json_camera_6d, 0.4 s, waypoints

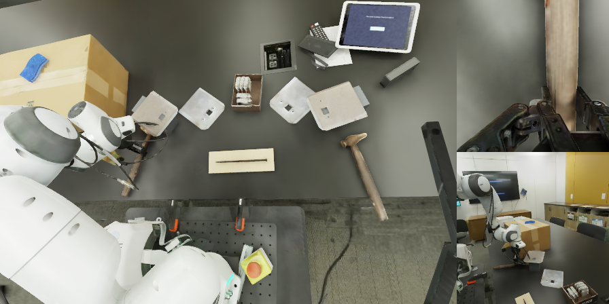R -370 1 1064, 26 37 89, -88 -29 38, 31. Camera 954, -20 -28 -94
{"arm": {"position": [-0.370, 0.001, 1.064], "rotation": [-0.405, 0.880, -0.250, -0.876, -0.294, 0.384], "gripper": 0.031}}

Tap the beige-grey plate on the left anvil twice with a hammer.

{"arm": {"position": [-0.371, 0.000, 1.072], "rotation": [-0.406, 0.877, -0.258, -0.877, -0.294, 0.379], "gripper": 0.054}}
